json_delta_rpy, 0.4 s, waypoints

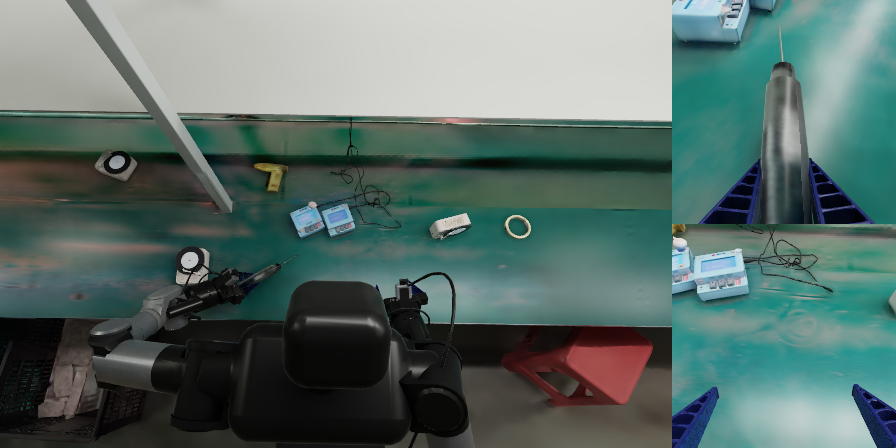R 247 -212 151, 81 14 -57, 16 -99 -2, 103. L 277 256 50, 42 -75 -52, -87 -50 2, 35. Camera 45 -18 1282, 34 -1 -94, 2 -100 1

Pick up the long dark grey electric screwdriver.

{"left": {"position": {"x": 64.2, "y": -1.4, "z": 66.7}, "rotation": {"roll": -5.6, "pitch": 19.4, "yaw": 18.7}, "grip": 0.00}}
